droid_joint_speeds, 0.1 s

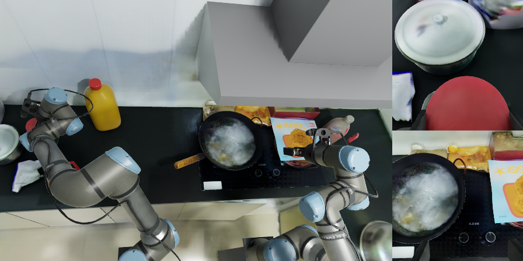R joints -72 -54 -110 -78 84 16, 378 -353 426, 49 2 -87, 0 -100 -2, 88. L joints -52 -126 -79 -43 117 -47, 629 777 158, 0 57 -82, 100 0 0, 84. Camera 14 211 1292, 46 -16 -87, -7 -99 14

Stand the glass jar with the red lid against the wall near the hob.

[0.00, 0.00, 0.00, 0.00, 0.00, 0.00, 0.00, -0.11, 0.40, -0.59, 0.25, -0.11, 0.21, 0.50]
